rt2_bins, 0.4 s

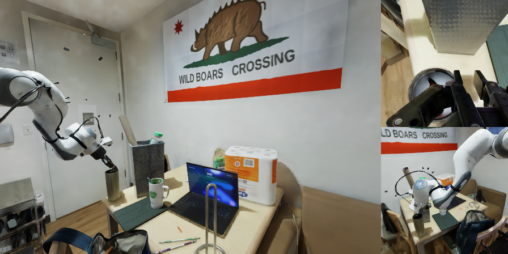R 590 359 222, 57 -12 -82, -25 -97 -3, 23. Camera 211 -619 582, 75 66 -12, 66 -75 -2

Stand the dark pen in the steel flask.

0 108 54 127 138 138 87 191
